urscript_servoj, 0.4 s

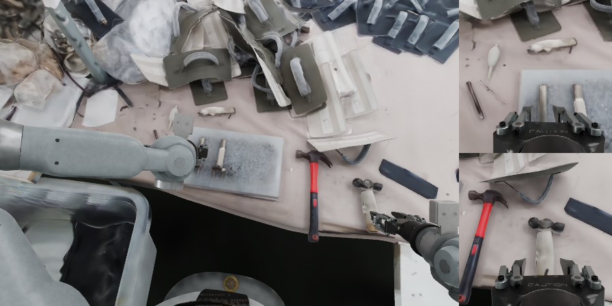R joints -72 -52 -6 132 124 8 0, 352 -376 98, 50 5 -87, 10 -99 0, 56. L joints 125 50 -77 -119 -148 -2 -54, 487 142 69, 50 0 -87, -1 -100 0, 35. Camera 119 -5 870, 41 6 -91, 14 -99 0
servoj([-1.2594, -0.9132, -0.0969, 2.3079, 2.1673, 0.1316, 0.0064]) # right
rq_move(113) # right
servoj([2.1888, 0.8721, -1.3515, -2.0849, -2.5752, -0.0397, -0.9507]) # left
rq_move(168) # left

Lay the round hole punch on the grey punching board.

rq_move(112) # right
servoj([2.1903, 0.8555, -1.3745, -2.0916, -2.5766, -0.0232, -0.9661]) # left
rq_move(167) # left
